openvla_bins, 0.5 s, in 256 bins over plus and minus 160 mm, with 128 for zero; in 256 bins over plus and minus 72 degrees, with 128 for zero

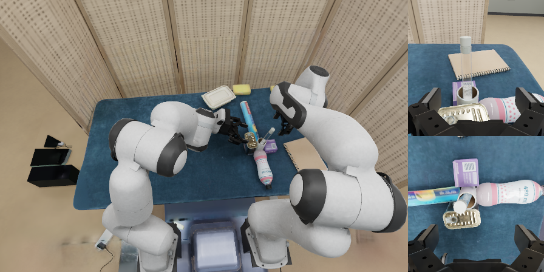R 336 -47 1045, -15 53 84, 6 85 -52, 85. L 209 -11 1124, 92 26 28, -6 82 -56, 85. Camera 1159, -3 -51 -86

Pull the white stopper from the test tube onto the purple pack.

136 124 137 127 126 129 255 148 126 136 128 134 126 255
